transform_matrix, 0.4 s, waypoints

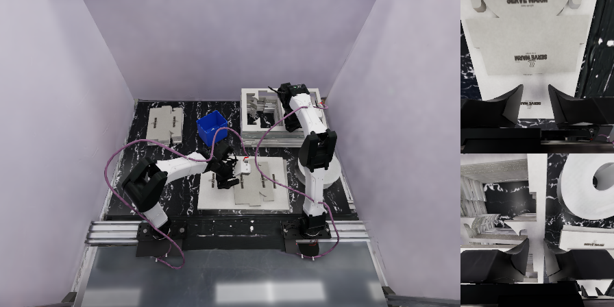R 448 -277 155, 10 -50 -86, -99 0 -12, 34. L 210 25 59, -1 -54 -84, -100 -3 2, 60. Camera -191 35 956, 52 -2 -85, 0 -100 2
right matrix: -0.060 -0.993 0.102 0.448 -0.868 0.002 -0.497 -0.277 0.494 -0.118 -0.862 0.155; gripper: 0.034
left matrix: 0.037 -0.999 -0.006 0.210 -0.843 -0.028 -0.537 0.025 0.536 0.024 -0.844 0.059; gripper: 0.060

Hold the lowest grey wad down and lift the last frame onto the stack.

right matrix: -0.024 -0.999 0.039 0.448 -0.872 0.002 -0.490 -0.277 0.490 -0.046 -0.871 0.128; gripper: 0.000
left matrix: 0.026 -1.000 0.010 0.217 -0.831 -0.027 -0.555 0.020 0.556 0.006 -0.831 0.040
